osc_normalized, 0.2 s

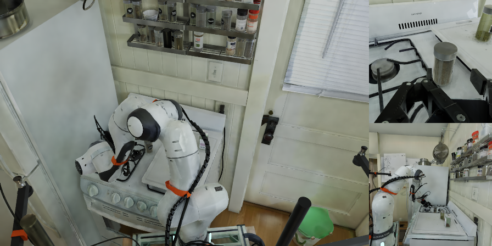R 494 222 107, 62 -71 -34, -75 -66 1, 61. Camera -558 76 1236, 73 -6 -68, -8 -100 0

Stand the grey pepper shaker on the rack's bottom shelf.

[0.047, -0.056, -0.027, -0.003, 0.000, -0.005, -0.42]
